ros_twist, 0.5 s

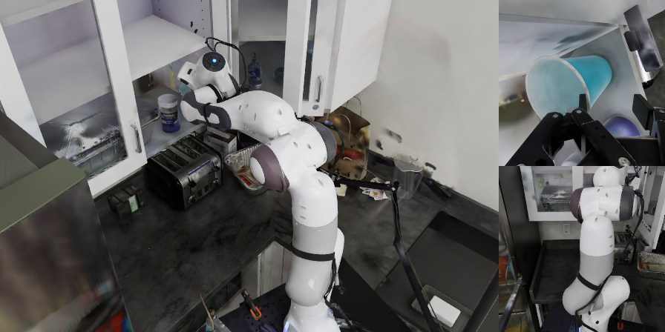R 733 -28 576, 61 -10 -79, -78 13 -62, 56. Camera -559 563 1519, 63 -40 -66, -53 -85 0

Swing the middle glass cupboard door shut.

twist: {linear: {x: -0.112, y: 0.013, z: 0.063}, angular: {x: -0.01, y: -0.06, z: -0.01}}
gripper: {position: 0.055}
